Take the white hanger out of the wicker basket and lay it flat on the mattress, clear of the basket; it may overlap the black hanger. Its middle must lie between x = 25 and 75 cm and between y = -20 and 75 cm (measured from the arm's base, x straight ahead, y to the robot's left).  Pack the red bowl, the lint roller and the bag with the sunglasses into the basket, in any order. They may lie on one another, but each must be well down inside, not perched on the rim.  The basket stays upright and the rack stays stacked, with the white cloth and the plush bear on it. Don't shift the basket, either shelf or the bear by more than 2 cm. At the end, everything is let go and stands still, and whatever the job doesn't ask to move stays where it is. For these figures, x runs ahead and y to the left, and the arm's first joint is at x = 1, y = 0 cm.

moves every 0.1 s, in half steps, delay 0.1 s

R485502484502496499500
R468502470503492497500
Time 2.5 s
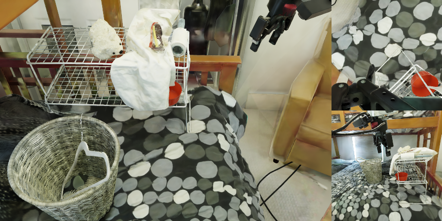C540 R570596434485598510422494438089e635520320

R438504440508482492494
R417506416511476490494
R405508399513474487491
R403506390515472487500
R405506391517472488493
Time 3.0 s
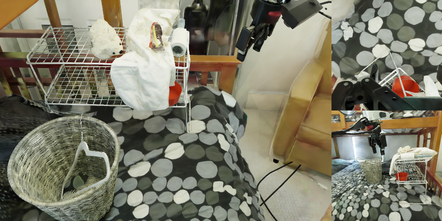C540 R555597422489599511431501427080e635520318

R408506394517472488500
R410508396517472488493
R407508398517472488500
R407508400517472488492
R404508403517472488500
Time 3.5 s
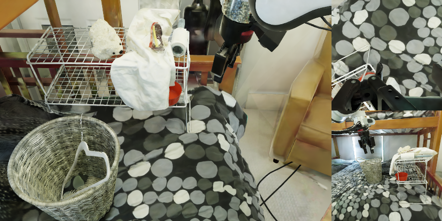C540 R535599400494598518449513415070e634521315

R401510406515472487492
R394508409515472487500
R390506412515472487493
R386506411513474487500
R386506409513474487493
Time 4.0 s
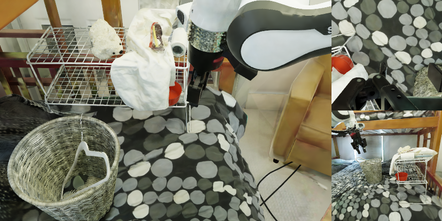C540 R519600381496596526467523409061e630520315

R386506409512474484500
R386506409512474484492
R384508408512474484500
R381516412512476484494
R379522413512476484500
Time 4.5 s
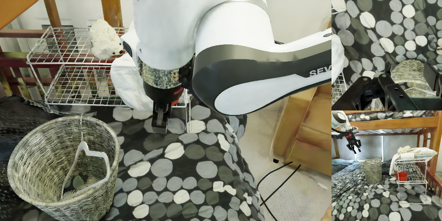C540 R496602360498594535490534407050e615521321

R378536417510478486500
R375544421509480488500
R374556427507484487500
R373562428507486489500
R385558440504488491500
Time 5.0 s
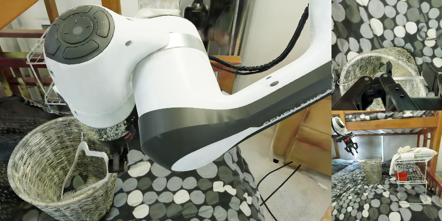C540 R476610343498591541509541409047e595526328

R398552447504492491500
R429532469503496495500
R456512485
R478498499
R492488506
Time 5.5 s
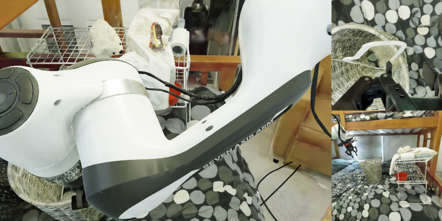C540 R461619334498591542517542411047e578536331

R499488506
R500492502
hold
R500504498
R500506500
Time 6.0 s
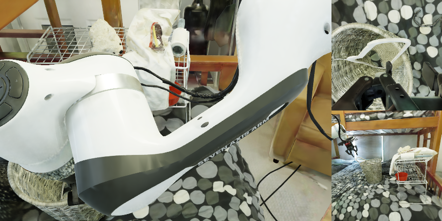C540 R461617335499590543516543411047e577536331

R500504500
hold
hold
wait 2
R506520510502506492500
R510540517503510486500
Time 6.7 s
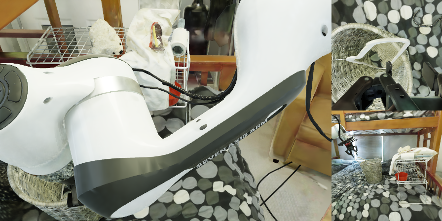C540 R461618335499590543515543411047e577537331

R513558524504514482493
R508568527505514481493
R504564526504510484494
R500554525502506490500
R499540520
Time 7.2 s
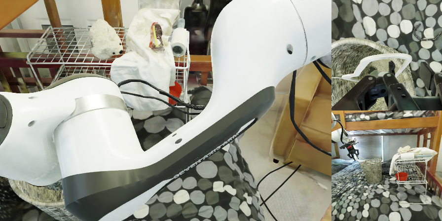C540 R464628339512588545513544411040e571542332

R502530519
R499516512
R498508508
R497504505500500502460
R497504503500500502460
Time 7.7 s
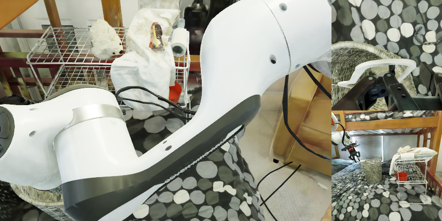C540 R464633342515588546513544411040e568544333

R497504503500500502463
R497504503500500502472
R497504503500500502481
R498502500500500502491
R500502498500498502491
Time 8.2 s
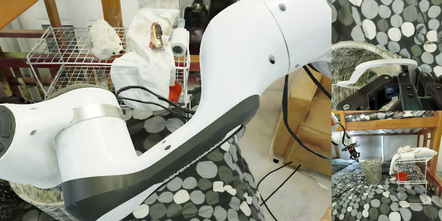C540 R464633342515588546513544411009e568544333

R501502496500498502491
hold
hold
R503498503
R503498503
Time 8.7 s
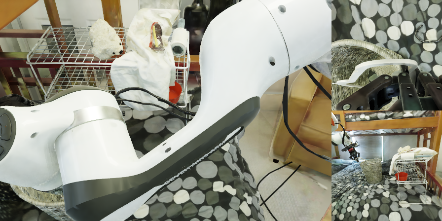C540 R464633342514588546513544411009e568544333

R503498503
R503498503
R503498503
hold
hold
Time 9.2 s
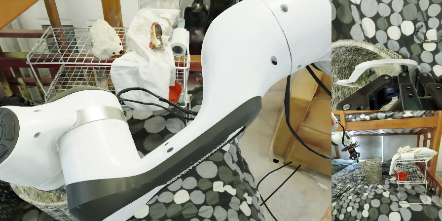C540 R464633342513588546513544411009e569543333

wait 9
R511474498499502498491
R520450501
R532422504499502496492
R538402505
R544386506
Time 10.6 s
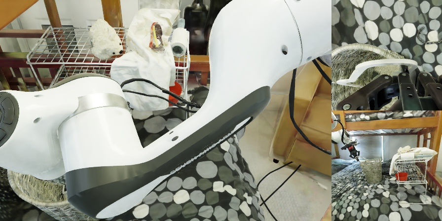C540 R466627343514588545511544411009e572541333

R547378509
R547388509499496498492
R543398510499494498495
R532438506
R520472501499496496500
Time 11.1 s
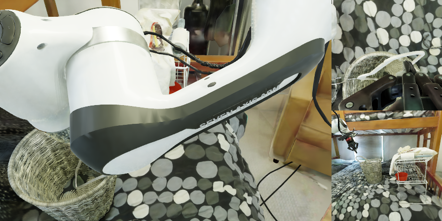C540 R472605345513588546511545411000e581533331

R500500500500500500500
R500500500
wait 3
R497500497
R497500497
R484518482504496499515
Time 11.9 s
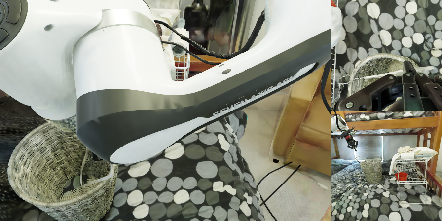C540 R474602346513588547511545412000e583532330

R471536468509492496515
R454560452516490494531
R440578440521488491522
R436580440521488491531
R437572446519490490526
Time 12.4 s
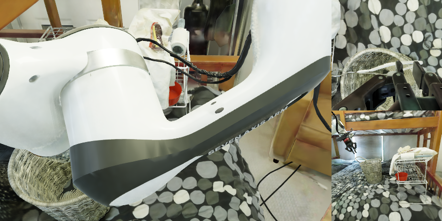C540 R471607341512585552516550415021e580534329

R452546468512496493517
R466522488507500496509
R477504503504502499500
R484496506
R488496505
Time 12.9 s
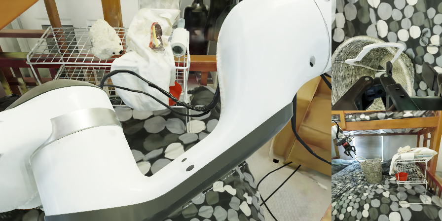C540 R465616333512581557522554419047e570542326

R491500504507502498500
R491502502
R492506498
R493506496
R496502499
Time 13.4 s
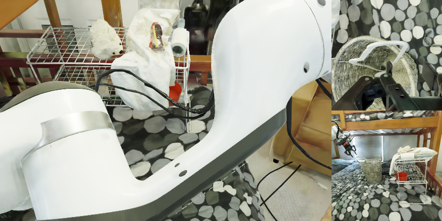C540 R464616334513580559522556420047e569544325

hold
R501496502
R503496503
hold
hold
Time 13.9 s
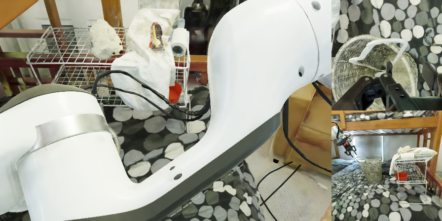C540 R463616334513580559522556420047e568545325

hold
hold
hold
hold
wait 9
R499502498
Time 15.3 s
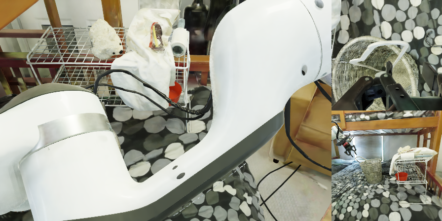C540 R464616334514579559522556420047e568544325

R497502497
R497502497
R504524511499502496500
R510544525500506492500
R516564537501510488494
R516576543501514486494
R513574538501512488495
R513566532500510492500
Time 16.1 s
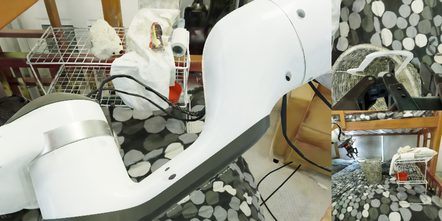C540 R467623340520577560522556420041e567545327

R511554523499508496500
R508544518
R502530509
R498520501
R495512495500502502460
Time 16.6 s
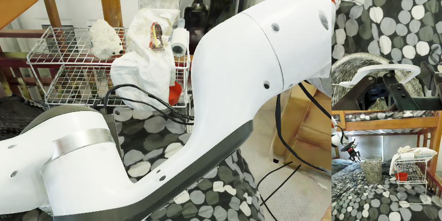C540 R469631346525576560522555420041e565547329

R494508492500502502460
R494508492500502502462
R494508492500502502472
R494508492500502502481
R495506495500502502489
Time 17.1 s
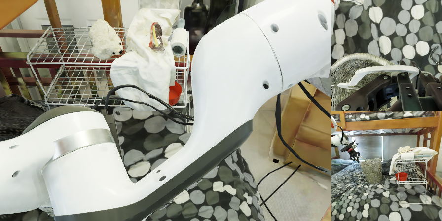C540 R469632346525576559522555420011e565547329

R495504497500502502490
R496502499500500502490
R496502499
hold
hold
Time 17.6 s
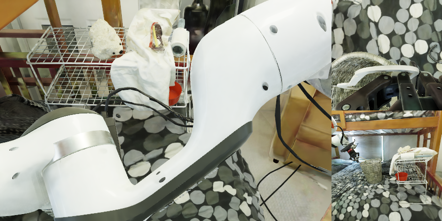C540 R469632345524577559521555419010e565547329

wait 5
R502474499
R507448496503500503490
R514418493
R522392493504498501490
R538370497502496492490
R548360499497494485490
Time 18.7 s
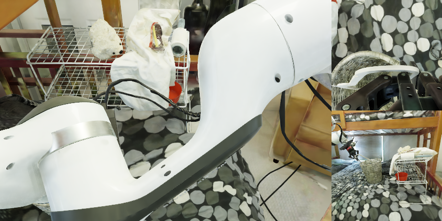C540 R469624344522577560519557420010e567545328

R549370501493494480490
R547384503491494477490
R534424502492496482490
R522458501495496486490
R515482499498496489490
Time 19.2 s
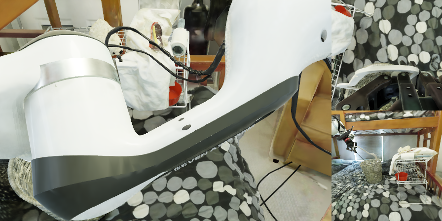C540 R475604345527577558525553419010e572540326

R513492499498496489490
R511492498498498491490
R511494498500498492490
R506494499
R502496499
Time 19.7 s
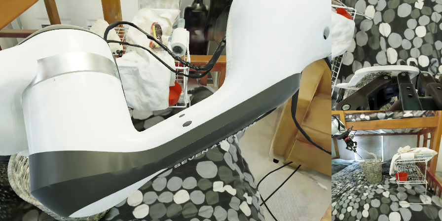C540 R476603345529576558527552419010e572540326

hold
hold
hold
hold
hold
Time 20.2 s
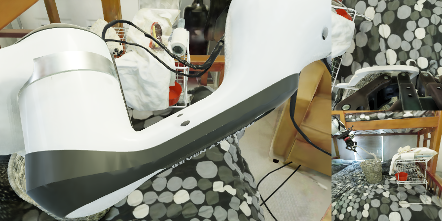C540 R477602344530576558528551419010e572540326

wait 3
R518484504493500511490
R535470506489498520490
R562448509479498534490
R592430512475498545490
R618420516473498551490
R633420520475498552490
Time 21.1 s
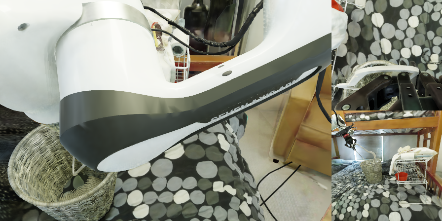C540 R478597344519585550523545414010e582533328

R642434524475494552490
R641448530475492552490
R637470539474486549490
R631486544472482547490
R620508549471474542490
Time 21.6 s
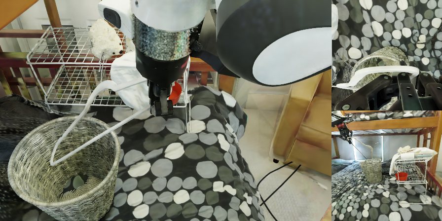C540 R497581347487594530516532407010e625520319

R608524546470466540490
R598538544469460536490
R589544542469458534490
R583546538469456534490
R577544537469454534490
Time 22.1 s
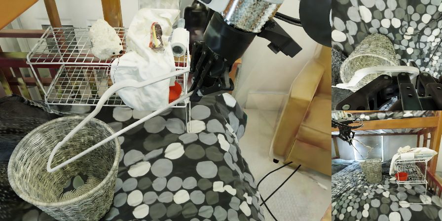C540 R515584358466594507532518407010e652524318

R577554541469454534490
R576562545469456536490
R570582552469460534490
R565596555472464530490
R554608556475472527490
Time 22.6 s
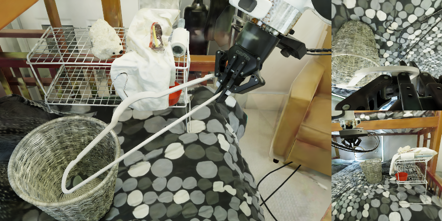C540 R530596370455586478555508417010e665529328

R544612556478476524490
R537614558481480520490
R532618565483484519490
R529620569484486517490
R529622575484486515490
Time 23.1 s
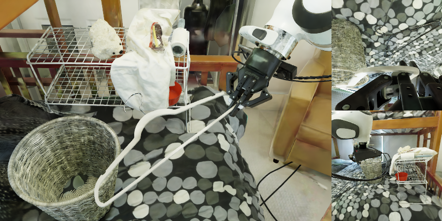C540 R541615382451578461567505426010e666531339

R528620581485486513490
R529620583485484511490
R531618584486484509490
R531616584487484509490
R523618575487486509490
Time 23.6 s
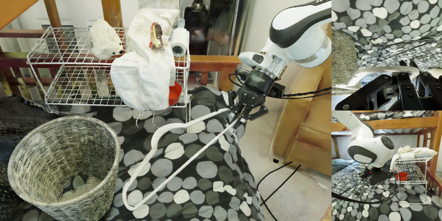C540 R549639395450570448574503433010e655531357

R517620566487488509490
R503626548487492509490
R488632534485494511490
R468636521487500511490
R456640514489504510490
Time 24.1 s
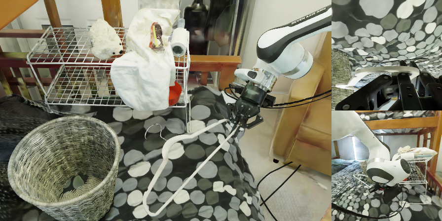C540 R554663408455567442580501440010e649544378

R445640507492506508490
R444640503495506505490
R450630504495508503490
R456620504496508501490
R468598503496508501490
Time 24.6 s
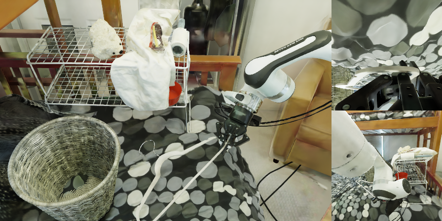C540 R547685410453565441580503440010e648562393

R479582503496508501490
R487556501496506499490
R491538502496506499490
R494526501496506499490
R494520499
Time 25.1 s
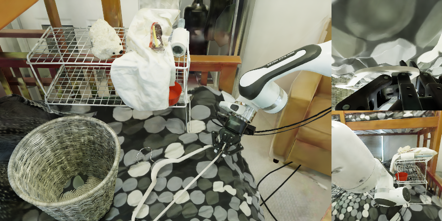C540 R545695410451564440579503439010e647571398

R495518495499504498525
R496518493499504498525
R496518493499504498525
R497516495499504498516
R499510498499502498508
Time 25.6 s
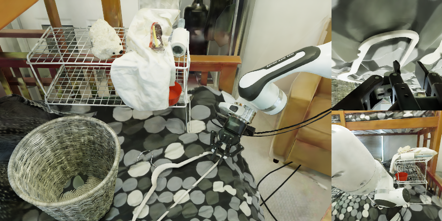C540 R544696410451564441578502438028e647573399

hold
hold
R501498504
R501498502
hold
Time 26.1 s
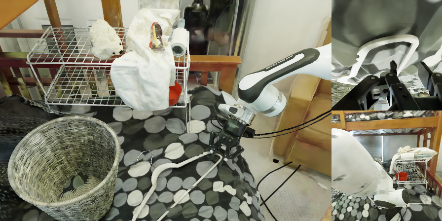C540 R544698410451564441578501437036e647573399

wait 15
R509470506
R515444514
R522412530500502502500
R525390541498506501500
R522384563492518500500
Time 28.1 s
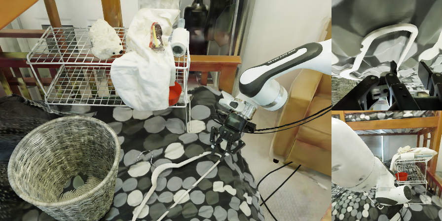C540 R545691413452565441578501437036e648570397

R514386579486528499500
R499394598480538497500
R488402612478546499500
R479406621474550498500
R476408624473552500500
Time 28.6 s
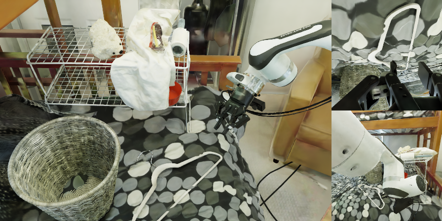C540 R547673430444563447564492423036e651563392

R478408626471552499506
R477408628471552499505
R477408628471552499506
R477410630473552500500
R475412630473552500500
